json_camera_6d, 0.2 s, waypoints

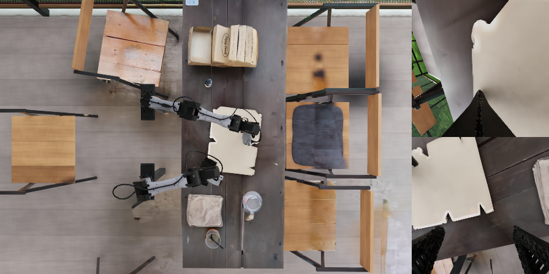R 21 175 1852, 32 -6 95, -39 90 18, 94. L 289 -47 2001, 59 6 80, -80 -9 59, 0. Camera 2029, -1 0 -100
{"right": {"position": [0.021, 0.175, 1.852], "rotation": [0.866, 0.424, -0.265, -0.386, 0.904, 0.184], "gripper": 0.094}, "left": {"position": [0.289, -0.047, 2.001], "rotation": [-0.112, 0.994, 0.004, -0.799, -0.092, 0.594], "gripper": 0.000}}

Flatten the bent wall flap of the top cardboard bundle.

{"right": {"position": [0.021, 0.175, 1.852], "rotation": [0.866, 0.424, -0.265, -0.386, 0.904, 0.184], "gripper": 0.094}, "left": {"position": [0.286, -0.044, 2.012], "rotation": [-0.117, 0.993, 0.011, -0.814, -0.102, 0.572], "gripper": 0.000}}
